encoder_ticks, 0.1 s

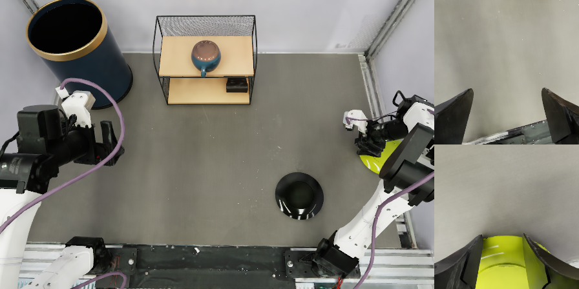R joints -33 124 90 -61 -28 -109, 361 -476 19, 18 45 -88, 96 -28 5, 50. L joints -3 58 64 -53 13 -1, 254 260 240, 65 -25 -72, -18 -97 17, 88. Camera -33 -31 906, 40 2 -91, 1 -100 -1
1678,3462,3073,1352,1726,813,50,2017,2708,2777,1443,2191,2036,88

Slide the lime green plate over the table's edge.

1696,3443,3071,1360,1714,857,50,2017,2708,2777,1443,2191,2036,88
